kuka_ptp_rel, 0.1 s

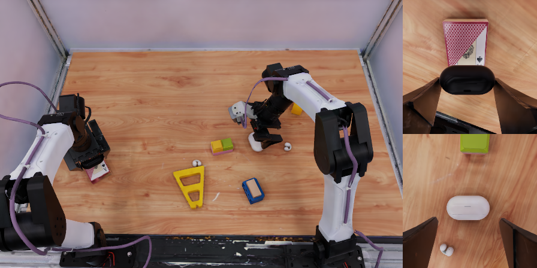R joints 16 118 93 -66 -30 -91, 356 -146 58, -16 46 -87, 95 30 -2, 85. L joints 7 80 54 -48 -9 -24, 251 348 83, 24 18 -95, 55 -84 -2, 68. Camera -160 -5 943, 50 3 -86, 2 -100 -3

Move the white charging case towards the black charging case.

R: GRIP(85.5)
L: PTP_REL {A1 0.21, A2 0.50, A3 0.12, A4 0.41, A5 0.07, A6 0.24}
L: GRIP(27.3)
